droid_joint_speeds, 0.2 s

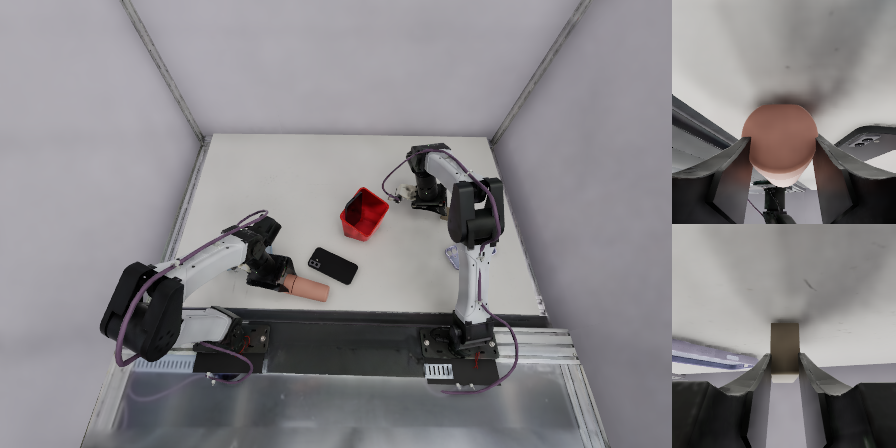R joints 11 132 107 -73 18 -65, 404 -315 39, -8 -34 -94, 97 -24 0, 24. L joints -24 76 36 -47 11 -100, 155 166 27, -5 -19 -98, 97 -25 0, 46. Camera -114 16 848, 49 2 -87, 2 -100 -1

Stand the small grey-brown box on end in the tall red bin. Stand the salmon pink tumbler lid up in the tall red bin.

[0.00, -0.12, 0.30, -0.40, -0.05, -0.03, 1.00, -0.02, -0.04, 0.08, -0.11, 0.00, -0.02, 0.99]
